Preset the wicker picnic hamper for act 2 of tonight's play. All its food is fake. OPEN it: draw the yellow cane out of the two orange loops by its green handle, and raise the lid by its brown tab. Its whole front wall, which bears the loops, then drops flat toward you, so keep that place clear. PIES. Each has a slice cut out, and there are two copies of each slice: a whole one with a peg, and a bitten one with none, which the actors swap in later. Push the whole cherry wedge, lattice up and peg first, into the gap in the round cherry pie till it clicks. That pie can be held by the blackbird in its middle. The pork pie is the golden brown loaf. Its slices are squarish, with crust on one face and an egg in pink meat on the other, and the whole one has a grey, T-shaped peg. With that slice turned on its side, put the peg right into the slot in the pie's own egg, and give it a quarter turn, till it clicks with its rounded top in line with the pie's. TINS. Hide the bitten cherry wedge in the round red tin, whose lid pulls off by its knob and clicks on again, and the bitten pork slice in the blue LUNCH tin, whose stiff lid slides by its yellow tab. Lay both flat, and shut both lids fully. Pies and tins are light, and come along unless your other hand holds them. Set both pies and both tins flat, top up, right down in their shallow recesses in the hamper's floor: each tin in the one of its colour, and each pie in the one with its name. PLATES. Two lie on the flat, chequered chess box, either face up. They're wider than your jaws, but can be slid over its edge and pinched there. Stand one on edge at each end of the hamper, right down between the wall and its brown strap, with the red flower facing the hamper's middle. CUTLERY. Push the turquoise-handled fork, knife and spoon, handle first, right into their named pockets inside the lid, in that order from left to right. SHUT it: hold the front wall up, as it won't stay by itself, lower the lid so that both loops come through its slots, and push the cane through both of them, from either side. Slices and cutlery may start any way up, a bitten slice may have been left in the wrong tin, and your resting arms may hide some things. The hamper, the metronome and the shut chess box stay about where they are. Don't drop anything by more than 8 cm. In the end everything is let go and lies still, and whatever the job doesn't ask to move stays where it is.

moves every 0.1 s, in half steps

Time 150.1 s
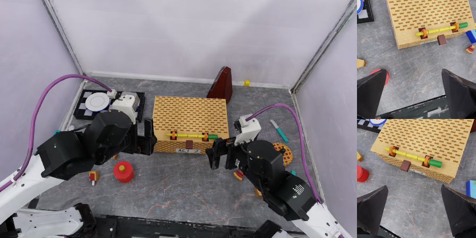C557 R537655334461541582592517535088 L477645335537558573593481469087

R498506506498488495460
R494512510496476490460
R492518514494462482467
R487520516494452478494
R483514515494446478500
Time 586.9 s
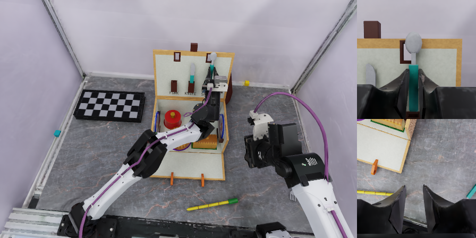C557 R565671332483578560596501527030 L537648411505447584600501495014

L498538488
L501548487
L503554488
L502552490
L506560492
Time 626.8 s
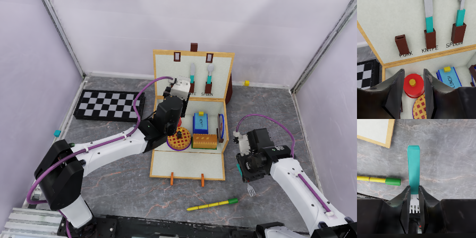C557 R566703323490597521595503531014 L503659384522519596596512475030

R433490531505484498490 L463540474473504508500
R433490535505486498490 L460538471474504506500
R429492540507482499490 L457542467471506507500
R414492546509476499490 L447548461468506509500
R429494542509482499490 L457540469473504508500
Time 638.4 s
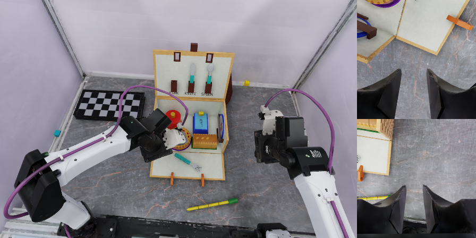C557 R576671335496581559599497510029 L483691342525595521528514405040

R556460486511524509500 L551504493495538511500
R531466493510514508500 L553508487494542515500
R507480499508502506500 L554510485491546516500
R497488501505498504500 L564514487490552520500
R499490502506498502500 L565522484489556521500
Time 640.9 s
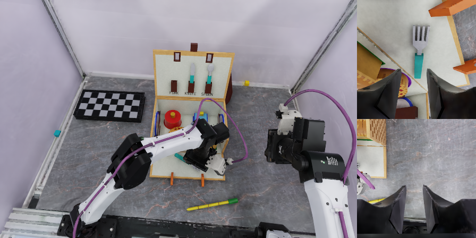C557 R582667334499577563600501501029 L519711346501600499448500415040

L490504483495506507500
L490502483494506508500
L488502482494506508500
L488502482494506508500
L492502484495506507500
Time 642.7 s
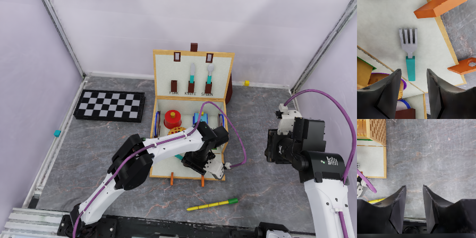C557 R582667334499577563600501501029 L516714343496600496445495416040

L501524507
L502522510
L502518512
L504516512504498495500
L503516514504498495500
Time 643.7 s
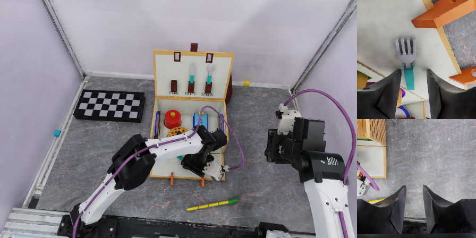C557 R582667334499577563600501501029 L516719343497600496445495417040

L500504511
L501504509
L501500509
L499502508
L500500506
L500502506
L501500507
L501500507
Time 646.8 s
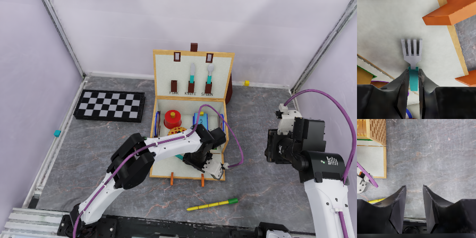C557 R582667334499577563600501501029 L517719345500600498446498416014

L499500493499502502487
L499500493499502502487
L499500491
L499500491
L499500493
L498500495
L498500495
L500500496
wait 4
L498490499
L496480500499498502490
L496454509502492496490
L497430518504486491490
L504410536511474479490
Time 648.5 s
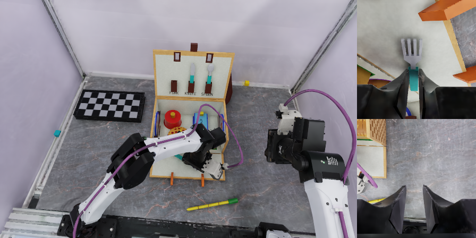C557 R582667334499577563600501501029 L516718345498600498446497416014

L507392551517464468490
L502378564521456459490
L501370572525452454490
L499376571525450454490
L498390566523452455490
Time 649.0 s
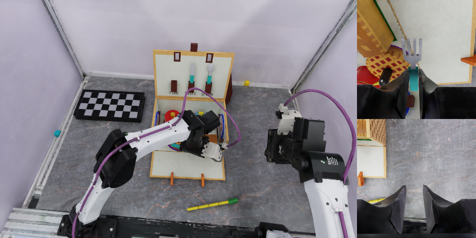C557 R582667334499577563600501501029 L514703353514599508465513407014

L497400566522452457490
L495402565522450457490
L495396569525450456490
L497390570526450452490
L496388572526450452490
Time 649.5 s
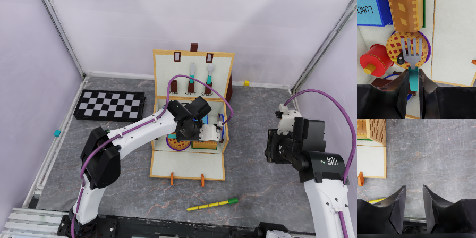C557 R582667334499577563600501501029 L512693361525594521489524404014

L494388571526450452490
L494388573529450451490
L492390570529450451490
L492388572529448451490
L493384575530448449490
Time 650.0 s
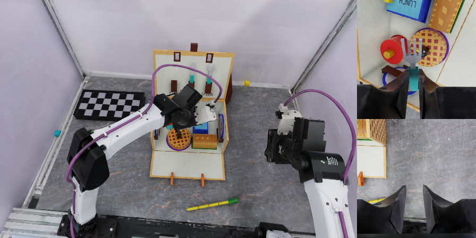C557 R582667334499577563600501501029 L510682371535585539521534408014

L490382576530448449490
L488380575530448449490
L487378573532448448490
L487376573532448448490
L486372574535450447490
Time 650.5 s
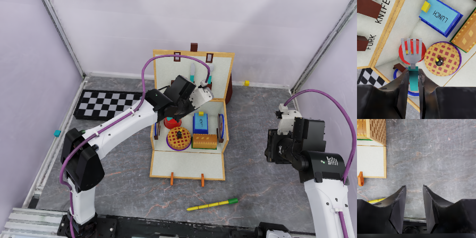C557 R582667334499577563600501501029 L508673379537575555546536419014

L483370573536450445490
L482368575536448445490
L480364574536448444490
L479362571536448444490
L478358573538448444490
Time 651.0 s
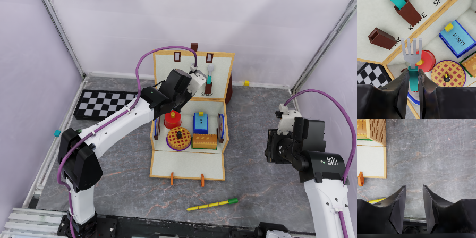C557 R582667334499577563600501501029 L506666389532562572572533439014

L482366560535458452490
L483364562535458452490
L480370563536458450490
L478370569537452448490
L474374574537450446490
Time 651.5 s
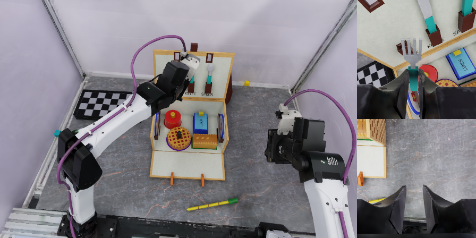C557 R582667334499577563600501501029 L504654396525548584588526460014

L476382574537448448490
L476390574535448447490
L476400573533452451490
L475406572533456453490
L477424571529466460490
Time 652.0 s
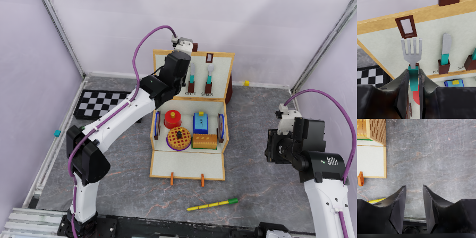C557 R582667334499577563600501501029 L503646405511535593598513483014

L481442572525474465490
L484460565522482472490
L487468557521486476490
L488464545520488478490
L490460535520490478490
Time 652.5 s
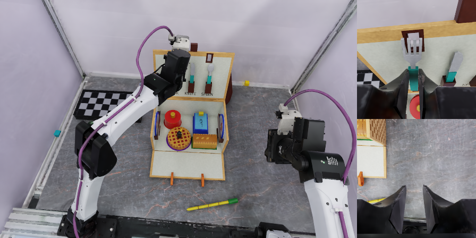C557 R582667334499577563600501501029 L502650413507532594599509490014

L490462528519492480490
L487468525517492481490
L486476522513492484490
L485476520513492484490
L487478521513492484490
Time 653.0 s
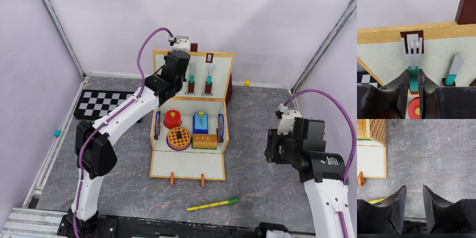C557 R582667334499577563600501501029 L502651414507531595599508490014

L487480521513492484490
L486478518513494484490
L487478516511494485490
L486478514510494487490
L486472514510494487490
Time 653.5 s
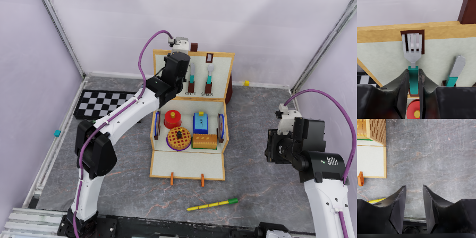C557 R582667334499577563600501501029 L502652415506529596599507492014

L486470514510496487490
L486470514510496487490
L488470512510496487490
L488470512509496489490
L488472512508496490490
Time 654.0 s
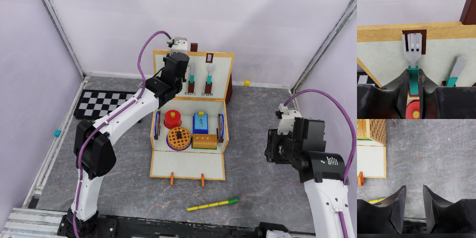C557 R582667334499577563600501501029 L502652415506528596600505492014

L491472511508496490490
L491472511509496493490
L489472511509496493490
L491472511509498493490
L491472511509498493490
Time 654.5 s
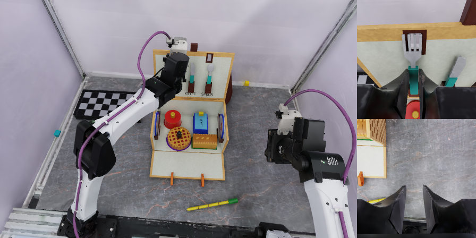C557 R582667334499577563600501501029 L502652415506528596600504493014

L491472511509498493490
L491472511509498495490
L491472511509496495490
L491474511509496495490
L495472502506498496490
L500470494503500499490
L502462490
L502456486504500500490
L501448487510498498490
L499446487514498497490
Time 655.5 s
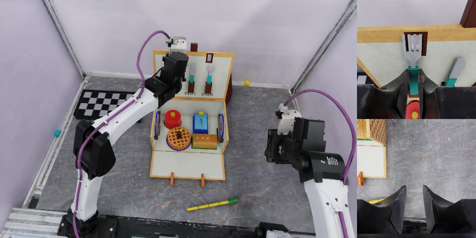C557 R582667334499577563600501501029 L502651415506527596600502493014

L496438488519498497490
L495436487523498497490
L499448482517498501490
L501458481511500505490
L504468480506502507490
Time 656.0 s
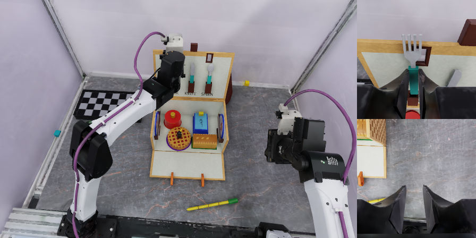C557 R582667334499577563600501501029 L501645416505517598600497495014

L505476478502502510490
L505480478501502509490
L505480478500502511490
L505482478499502508490
L505488483499502508490
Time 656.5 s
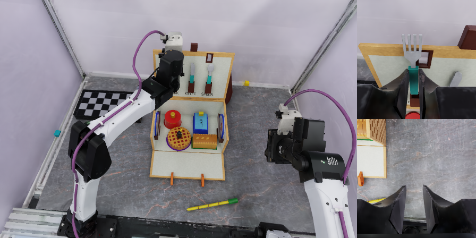C557 R582667334499577563600501501029 L499643416504515599600498496014

L509496484498504506490
L511504489496504505490
L509508495
L504508500
L503502503
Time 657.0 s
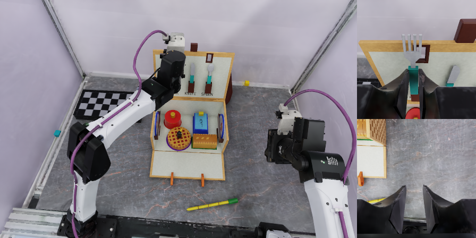C557 R582667334499577563600501501029 L500643414505518598600502495014

L503498503
L505496504
L504496506
L502498505
L503502503
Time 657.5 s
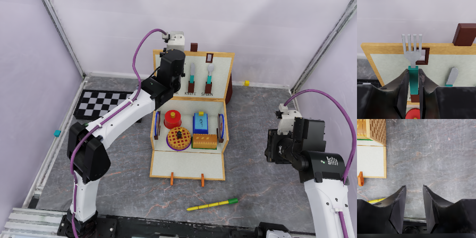C557 R582667334499577563600501501029 L500641414505517598600501495014

L503510503
L503510503
L501510503
L499510513504500500490
L498508521507500499490
L499516523509500499490
L502530522507502503490
L499546519
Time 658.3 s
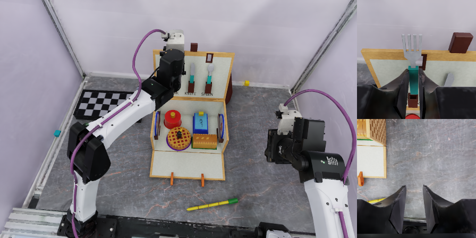C557 R582667334499577563600501501029 L501639415506512599600498495014

L498554516500500506490
L494552515498500506490
L495542513
L493544512
L494544510498500506490
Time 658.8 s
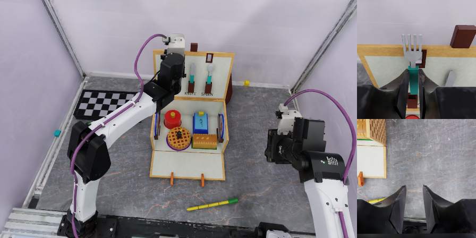C557 R582667334499577563600501501029 L502642415506511599600499494014

L494544510498500506490
L492540510498500506490
L494532510
L492530510
L492528510498498506490
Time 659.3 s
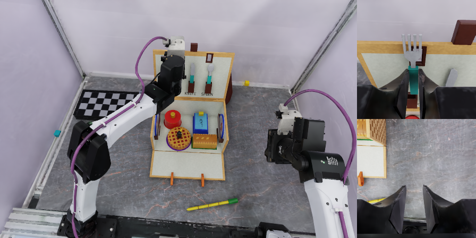C557 R582667334499577563600501501029 L502644415506511599600499494014

L492530510498498506490
L492528508496500505490
L495522507
L498514504
hold
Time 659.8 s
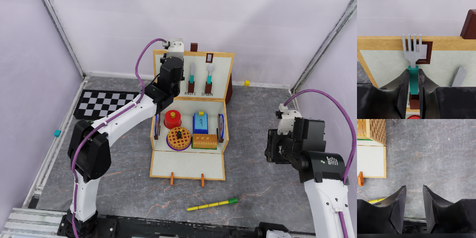C557 R582667334499577563600501501029 L500648417505512599600501494014

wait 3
L503502497
L503506497
L506510496
L506510496502500501490
L506504496
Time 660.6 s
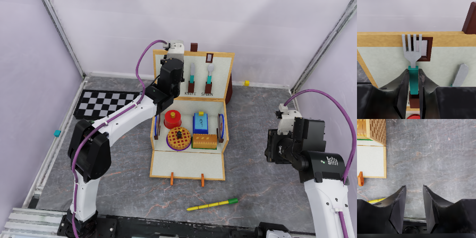C557 R582667334499577563600501501029 L500650417506513599600502494014

L505500498
L503494497
L503494499
L503496497
L503496497
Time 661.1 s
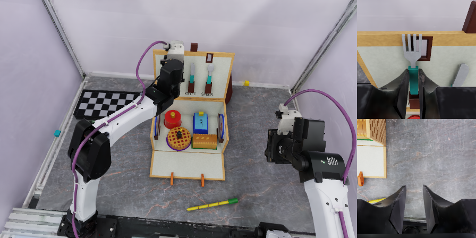C557 R582667334499577563600501501029 L500650417506512599600501494014

L502498496
hold
L503498497
L503498497
L503496497
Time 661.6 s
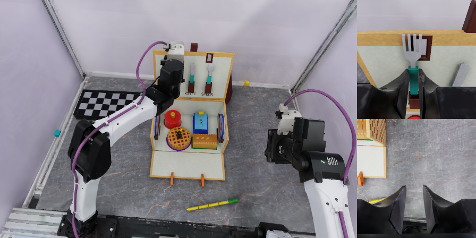C557 R582667334499577563600501501029 L501650417506512599600501494014

L503496499
hold
L498496499
hold
L500500500
L501504498
L502510496
L500516494
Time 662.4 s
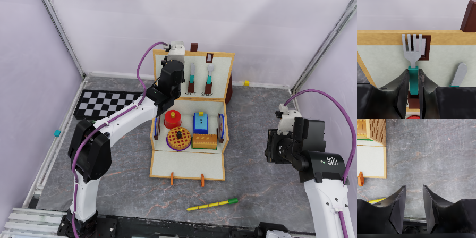C557 R582667334499577563600501501029 L501650416506512599600501494014

L500520494
L500520494
L499526493
L499526493496504500490
L499526493495504502490
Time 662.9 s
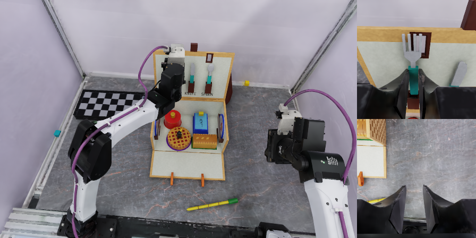C557 R582667334499577563600501501029 L501651416504508600600500496014

L498526495492506503490
L500526496492506503490
L500526496492506503490
L500526496492506503490
L500526496490504504490
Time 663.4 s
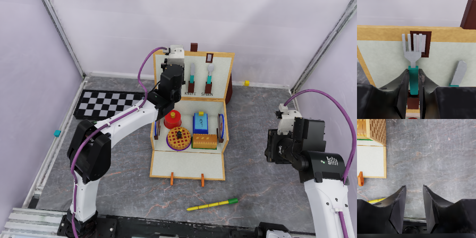C557 R582667334499577563600501501029 L501651415505507600600499495014

L500526496490504504490
L502524496491504505490
L502524496491504505490
L502524496491502505490
L499524497492500503490
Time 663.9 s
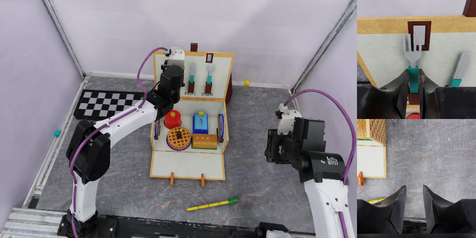C557 R582667334499577563600501501029 L501654415507511599600502493014

hold
L497476507509496493490
L497472507509494493490
L499474508509494493490
L498486504509496493490
L499498502509496493490
